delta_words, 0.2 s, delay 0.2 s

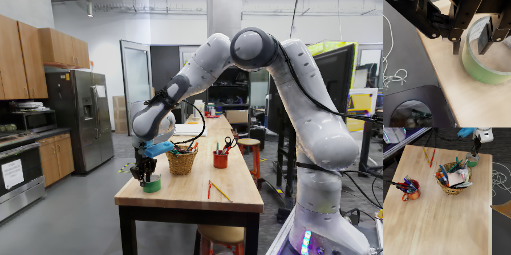R -199 377 771, 0 100 0, 50 0 86, 30. Camera 419, 0 18 98, 100 1 0

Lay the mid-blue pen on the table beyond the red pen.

R right 20 up 61 away 22 tipnear 1 cw 1 tipright 2 open 1
